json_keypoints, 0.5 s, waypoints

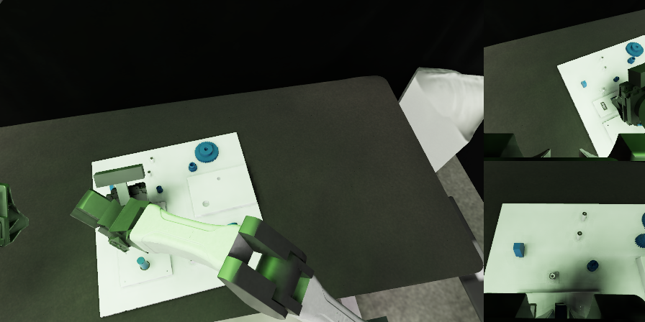R 377 162 30, 70 1 -71, 3 -100 1, 19. L 326 349 207, 64 -25 -73, -34 -94 3, 35. Camera 14 -4 827, 50 -9 -86, -19 -98 0
{"right": {"points": [292.6, 160.1, 115.7, 376.4, 181.2, 30.2, 377.6, 142.5, 30.6]}, "left": {"points": [249.6, 379.6, 294.6, 316.9, 323.5, 208.1, 335.6, 375.0, 206.6]}}

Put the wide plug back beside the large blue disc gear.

{"right": {"points": [294.9, 161.4, 125.5, 379.0, 173.4, 40.1, 379.6, 153.4, 40.3]}, "left": {"points": [249.8, 379.5, 294.7, 317.0, 323.7, 208.1, 335.5, 374.6, 206.6]}}
